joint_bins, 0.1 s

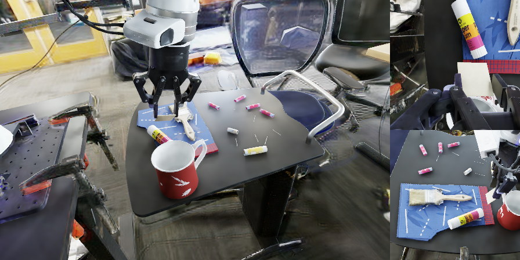R joints 17 16 -19 -146 19 148 73, 392 -14 147, -21 9 -97, 98 -4 -22, 41. Camera 355 -441 414, 18 77 -61, 95 -30 -9

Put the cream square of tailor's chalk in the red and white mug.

127 127 122 124 126 139 135 4
